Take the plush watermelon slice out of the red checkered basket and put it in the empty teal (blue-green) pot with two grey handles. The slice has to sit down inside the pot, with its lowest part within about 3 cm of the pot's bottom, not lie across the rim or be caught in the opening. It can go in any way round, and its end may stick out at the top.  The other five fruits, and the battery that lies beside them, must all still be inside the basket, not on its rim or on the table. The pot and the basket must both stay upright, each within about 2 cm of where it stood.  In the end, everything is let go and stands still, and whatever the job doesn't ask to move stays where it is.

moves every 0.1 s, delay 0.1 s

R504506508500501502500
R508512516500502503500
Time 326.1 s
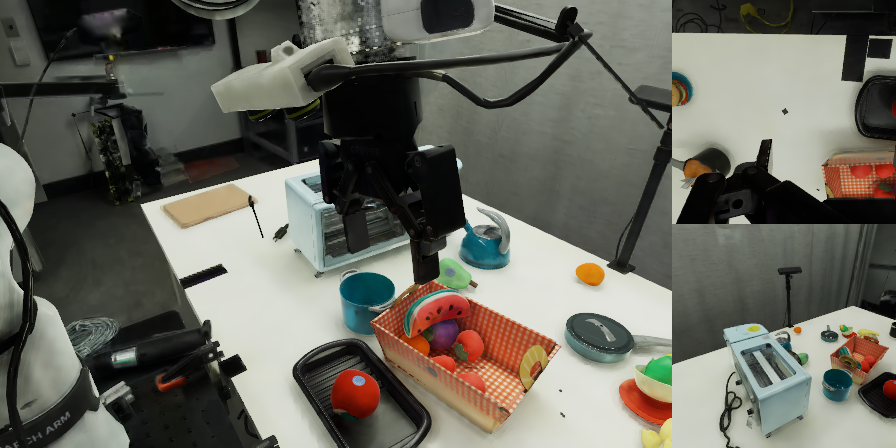C529 R511558326512598482446521582088e389467316

R515521531500503506500
R523528544500505507500
R531535556500506509500
R537541563500507511500
R541545566500508513500
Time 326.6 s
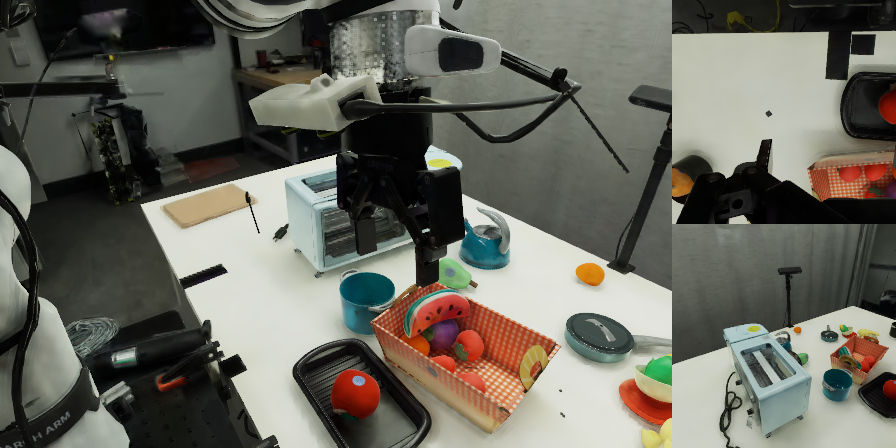C529 R514566337504598482448518583088e401463321

R544547567499509513500
R546548568499509513495
R545548568499509513495
R543547569499509514492
R541546568499509514500
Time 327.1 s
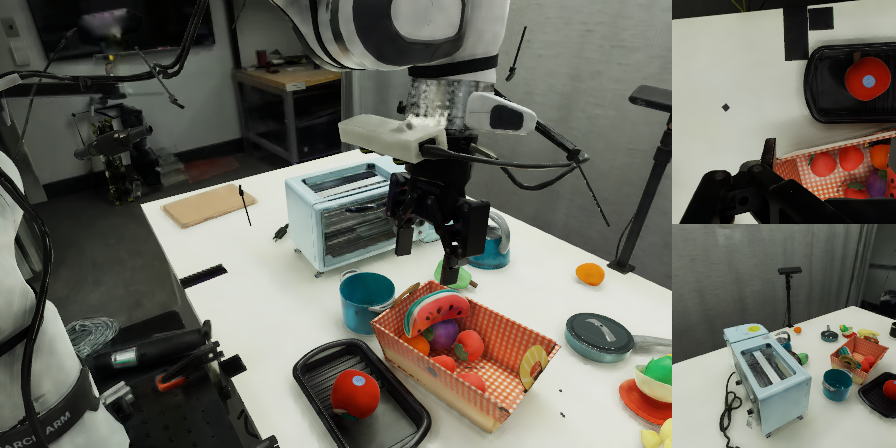C529 R526583360489598483453510588083e432464335

R540545568499509515493
R540545568499509515500
R539546568499508515494
R538547569499508515500
R535549568499508514500
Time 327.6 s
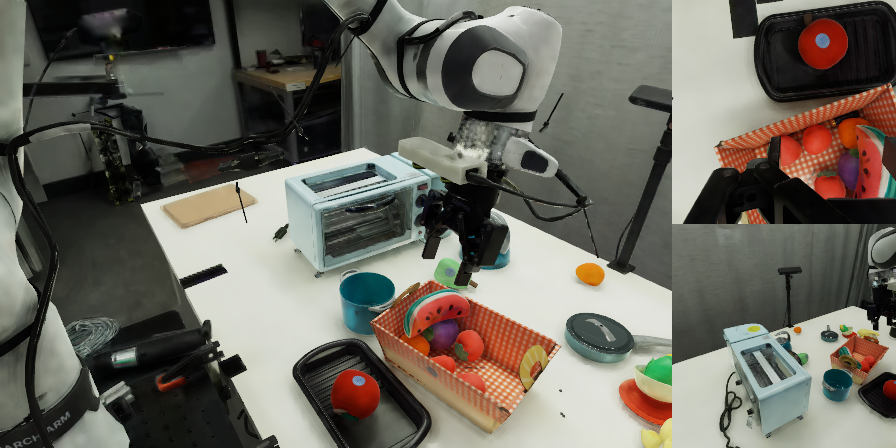C529 R537600383472595484460503591074e459478351

R533549567499508514500
R528545559499508512500
R524541552499507511500
R519532540499506509500
R515523532499505507500
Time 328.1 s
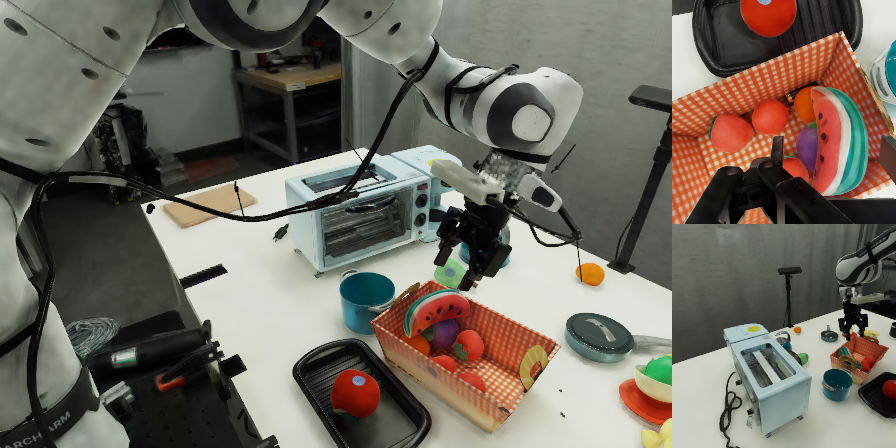C529 R545618403458590486466499594072e478502363

R511512521500504505500
R508503515500503503500
R505497510500503502500
R503494508
R501494506
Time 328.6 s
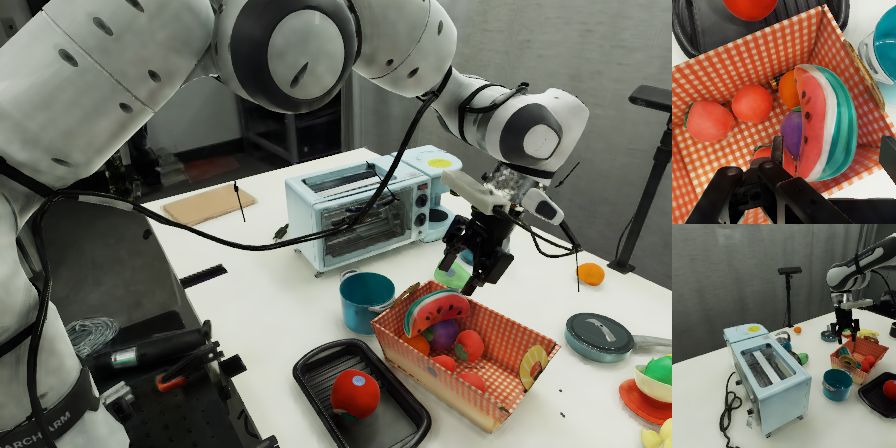C529 R548623408455588486468499595072e483514366

R500495506
R500497504
R500499503
hold
hold
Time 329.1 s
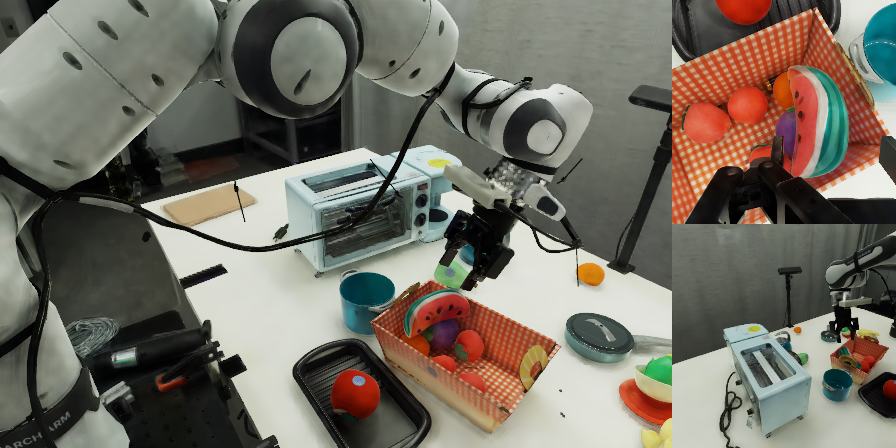C529 R548622409453587487470498595072e483516366

hold
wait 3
R494509498501498500500
R489519496503497500500
R485533496503497500500
R485545497504496499500
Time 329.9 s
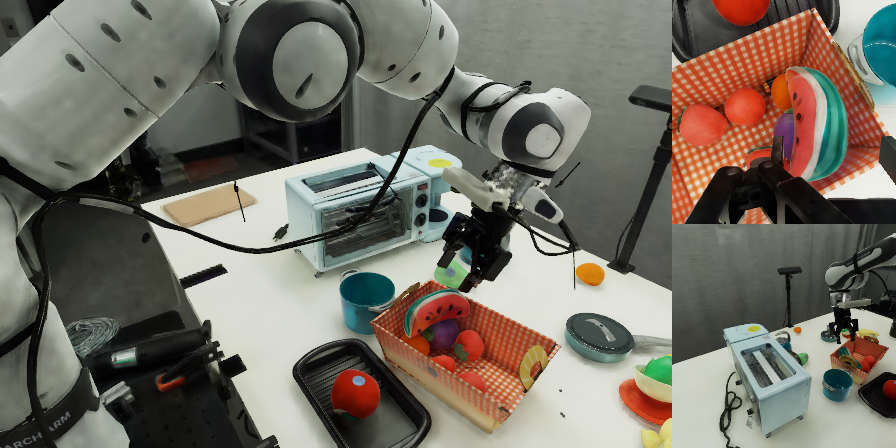C529 R547624410452587487470498595072e483517366

R488545498504497499500
R491540499503497499500
R495531500503498499500
R499523501503498498500
R501515501503498498500
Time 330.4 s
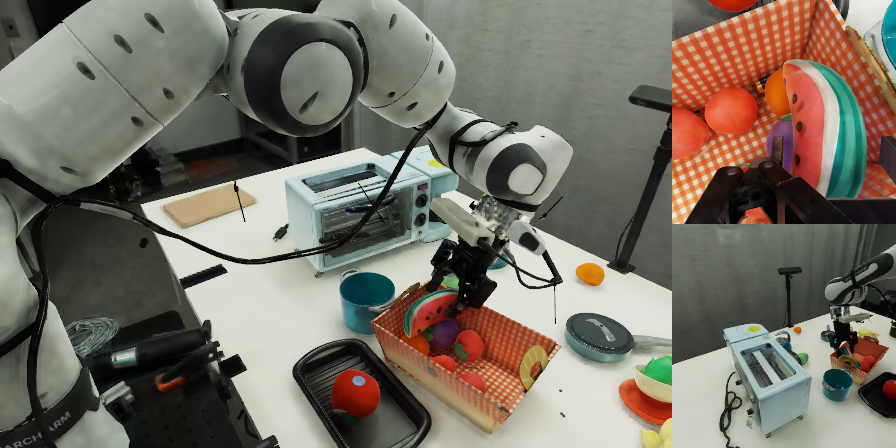C529 R543638409451587487469497595072e484520367

R502509500503498498500
R502505500502498498460
R503503500502498498460
R503503500502498498460
R503503500502498498460
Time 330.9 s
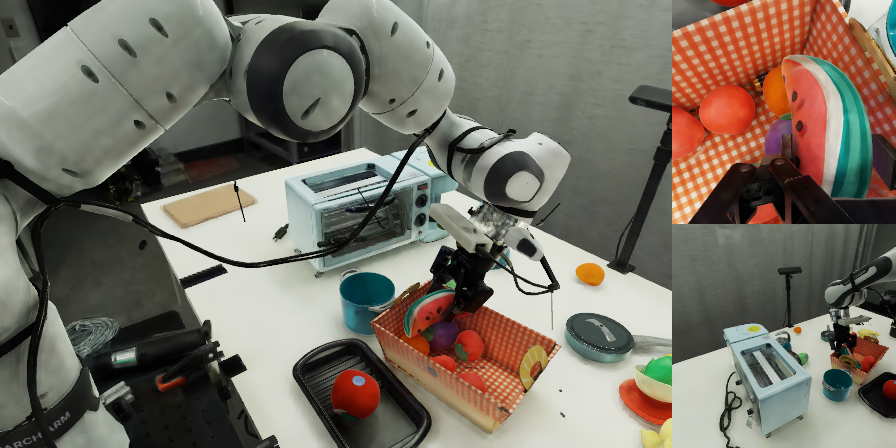C529 R543640410452587488469496595056e485521367

R502503500502498498460
R501503499502498498460
R500502499501499499460
R499501498500499499460
R499499498
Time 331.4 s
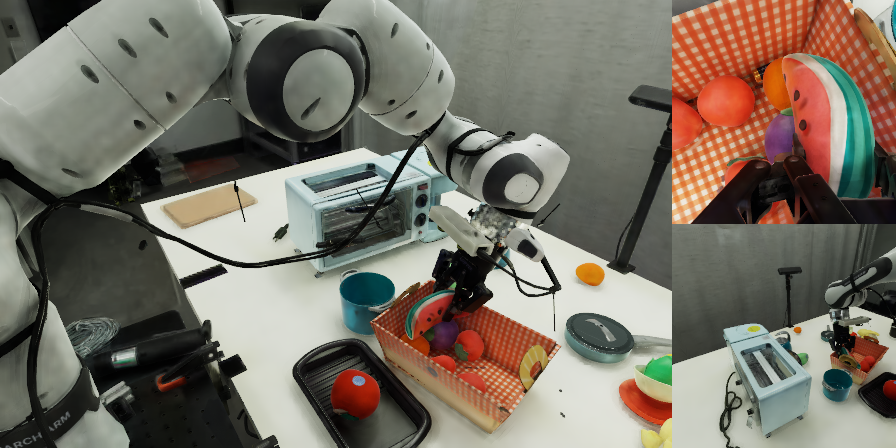C529 R544641410453588489467495594045e484521367

R499499498
R499498498
R498499499
R499499499
R499499499
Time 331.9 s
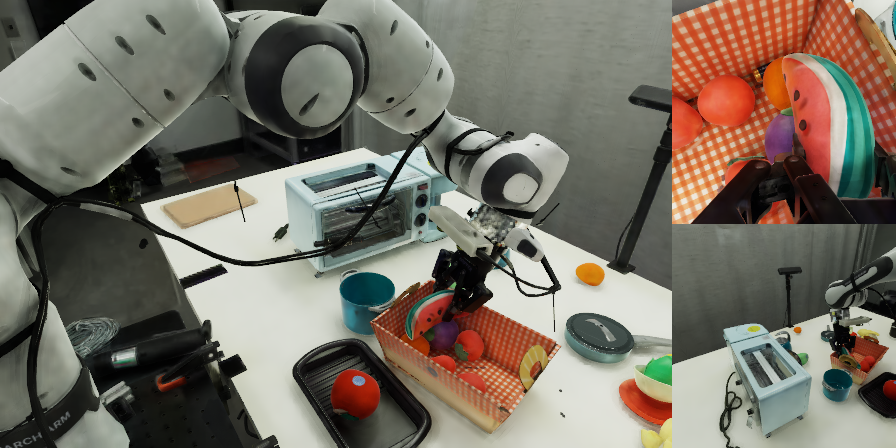C529 R544641410454588489467495594045e484520367

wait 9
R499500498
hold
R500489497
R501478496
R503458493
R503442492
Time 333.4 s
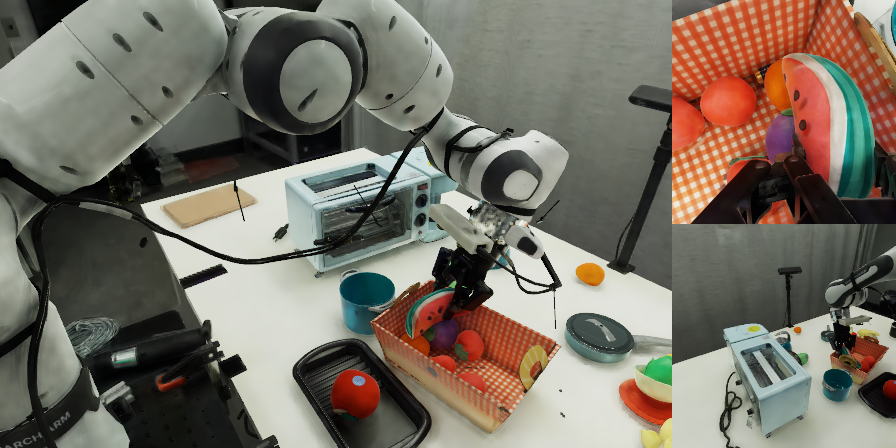C529 R544639410454588488467495594045e483518367

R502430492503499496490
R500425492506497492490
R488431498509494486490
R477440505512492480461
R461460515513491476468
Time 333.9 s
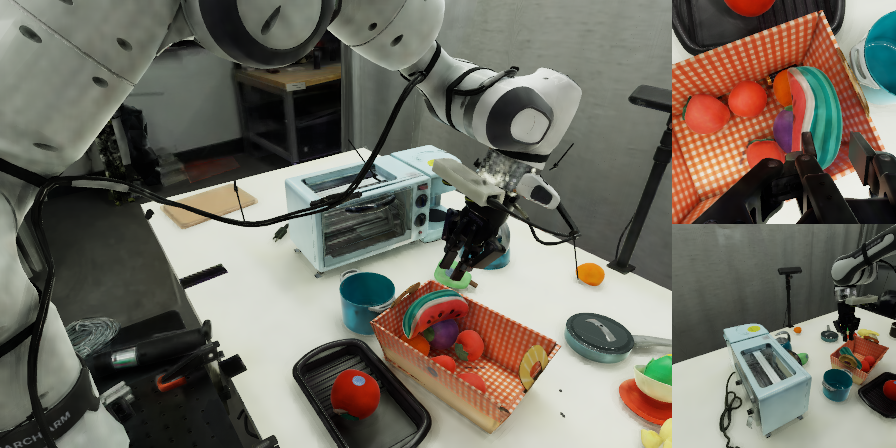C529 R547616409463592492464494593028e477502363

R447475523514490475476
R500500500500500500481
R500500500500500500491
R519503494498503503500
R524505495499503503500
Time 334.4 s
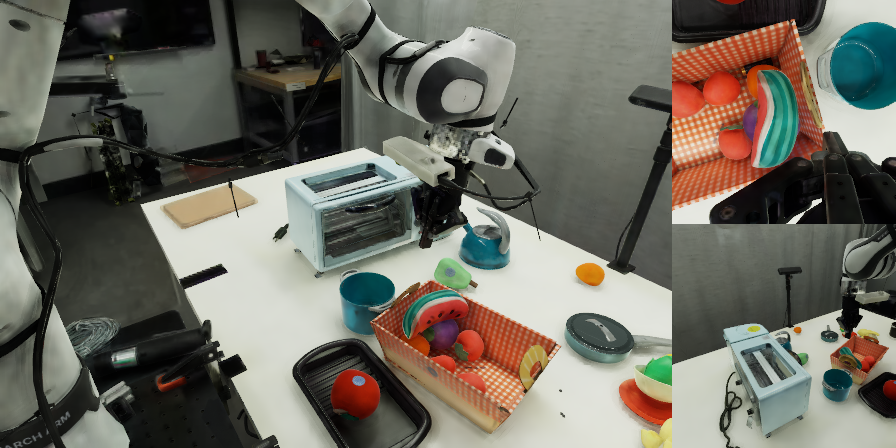C529 R537607415480598499456492589000e463483359

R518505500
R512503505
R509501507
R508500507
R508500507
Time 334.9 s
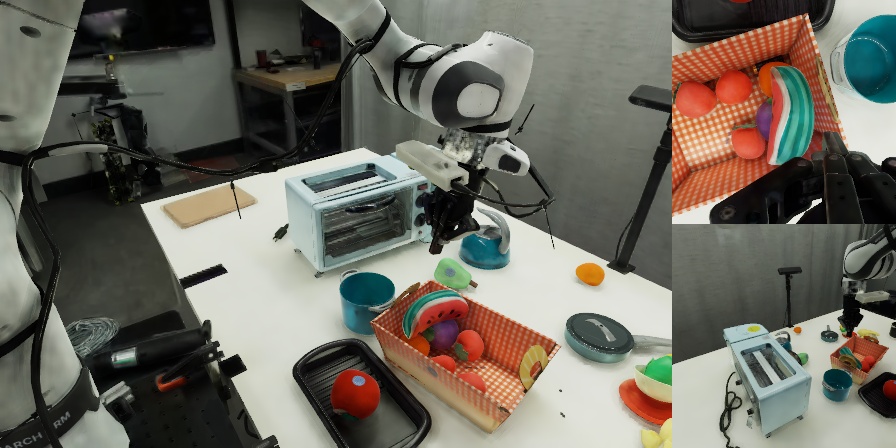C529 R541609412478598498458492590000e465485359

R507500506
R505500504
R502500501
hold
hold
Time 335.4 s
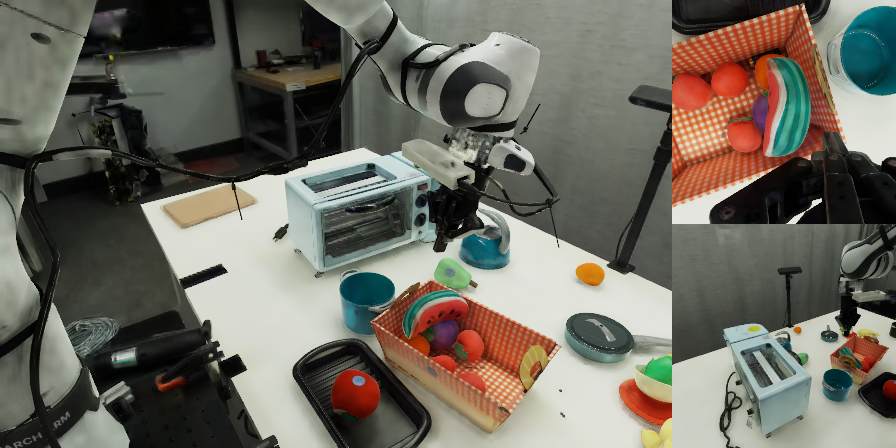C529 R543609414477597498458492590000e467487360

R499499499
R498499500
R498499500
R503507496502500506540
R507514491504499513540
R514524488507499520540
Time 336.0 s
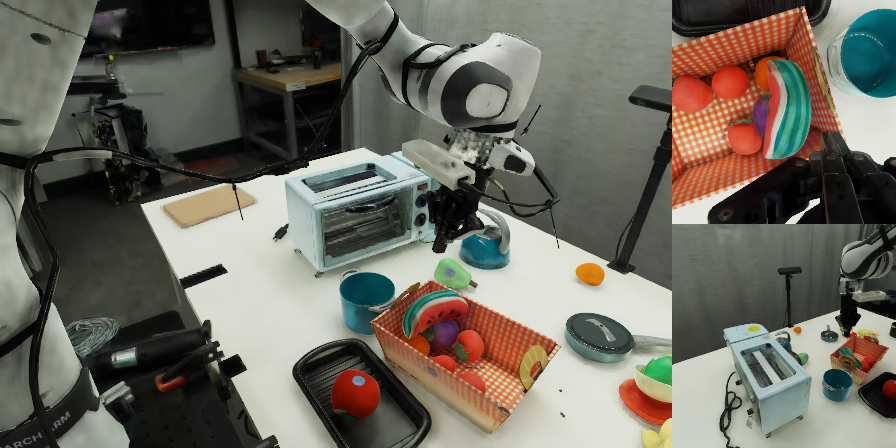C529 R542609413475597498458491590007e469489359

R521532489510499524540
R523533494510499522540
R522531500509499519540
R516522507507500512535
R510513513506500507526
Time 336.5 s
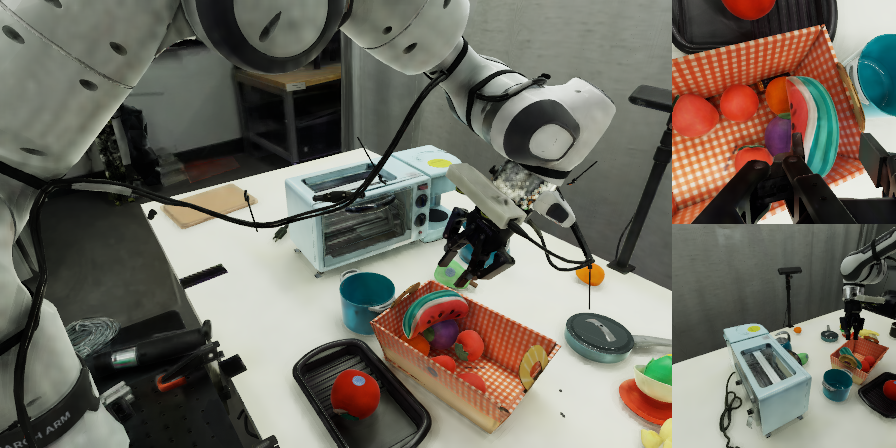C529 R546618405451587503461475589051e482504357

R506505515504500503517
R503499514503500501509
R502498512
R501499509
R501501506
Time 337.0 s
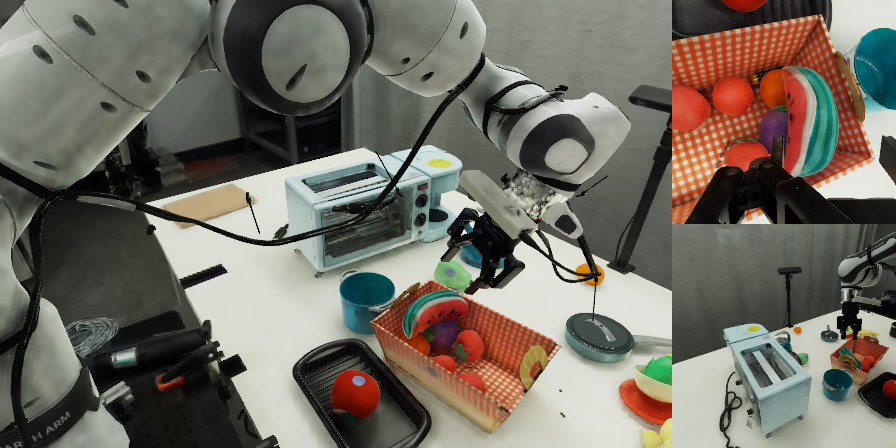C529 R548619407448585506462471588073e485511357

R500503504
R500503501
R500502500
hold
R501499498
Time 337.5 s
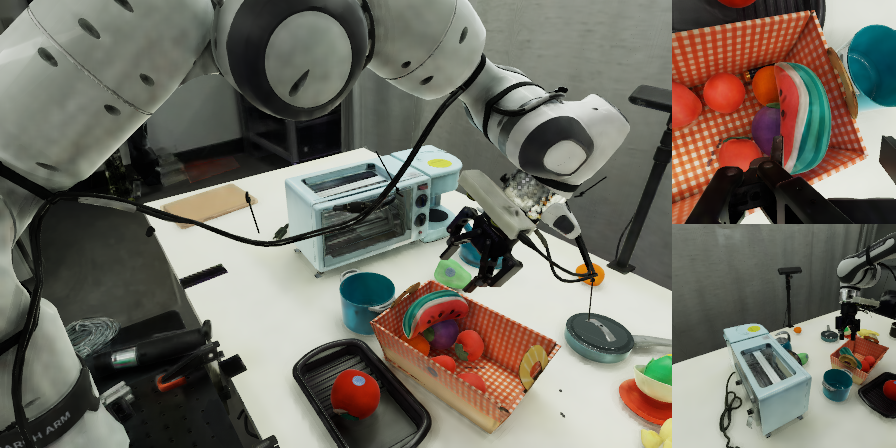C529 R548620409448585507463469588073e486512357

R501499498
hold
hold
hold
hold
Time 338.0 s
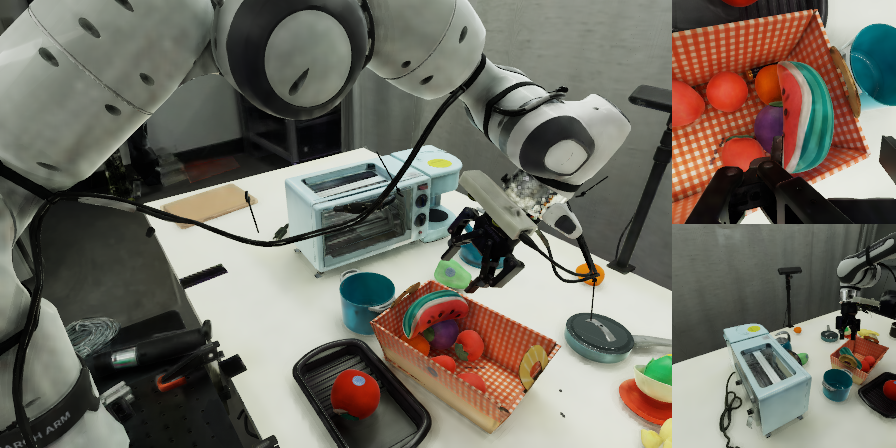C529 R549620409448585507462470588073e486512358

hold
R496508500500499501500
R494516500500499502500
R488529500499499503500
R484539500498499504500
R483544501499499503500
R485544502
R491538503
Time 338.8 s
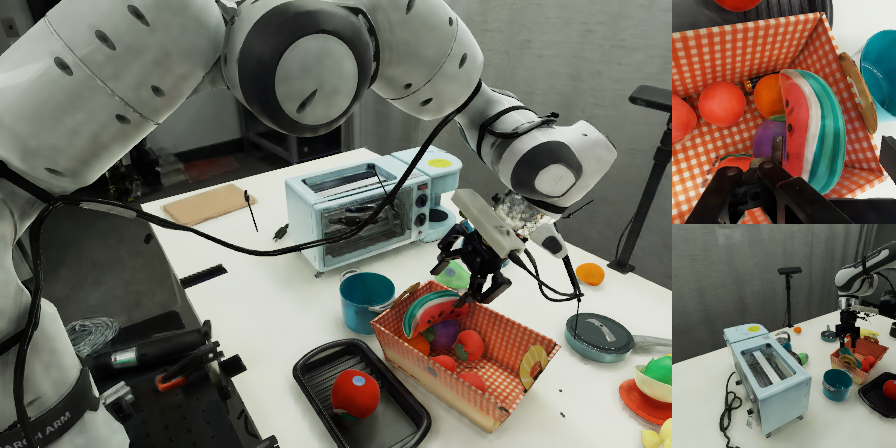C529 R544629408444582505462469587073e487517359

R495530504
R498523504
R500518505
R501513504
R501510504
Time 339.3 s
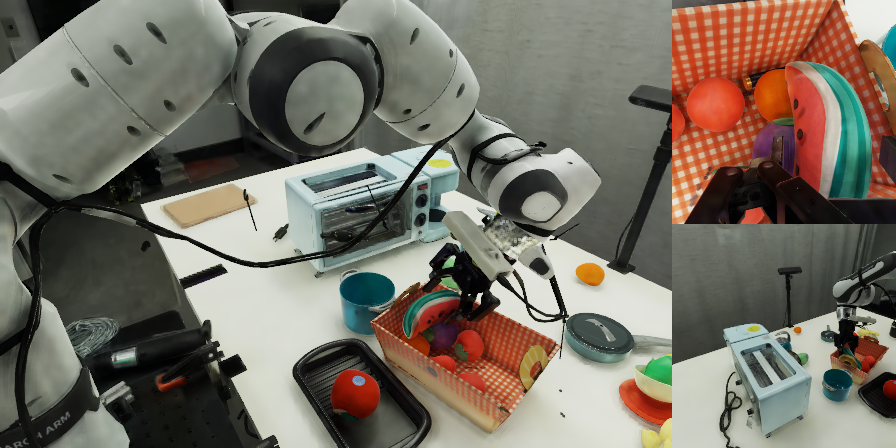C529 R541638409443582504462469587073e488521360

R502508504501501497460
R502506503501501497460
R502506503501501498460
R501506502501501498460
R500505502501501498460
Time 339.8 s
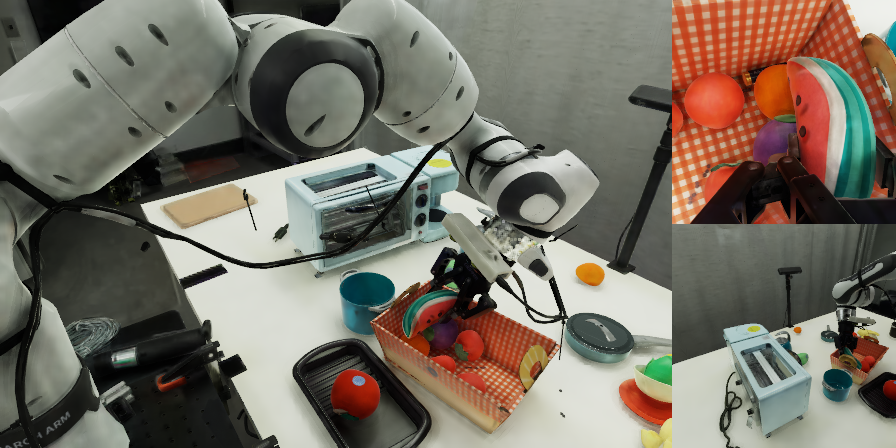C529 R541639409444583504462470587048e488521360

R499505502501501499460
R499503502500500499460
R499501501500500500460
R499501501
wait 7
R500490499
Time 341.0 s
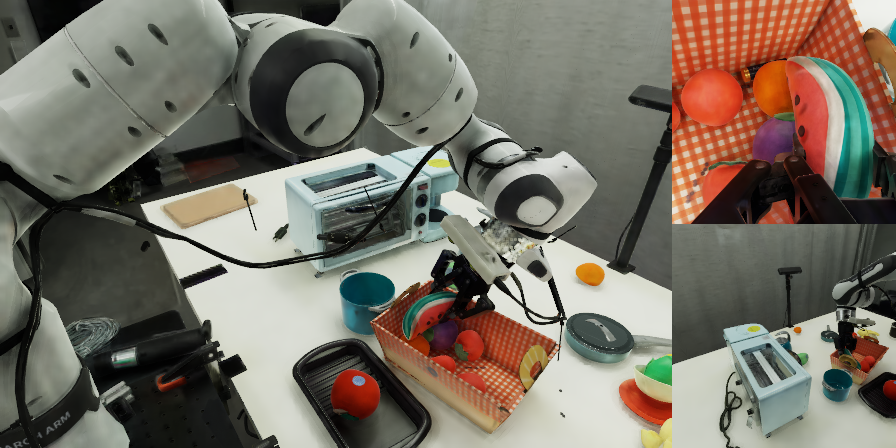C529 R541640410445583505462470587045e488521360

R501478498
R502458497
R502439495
R501424493501500495490
R497416490502499491490
R484421495504499483490
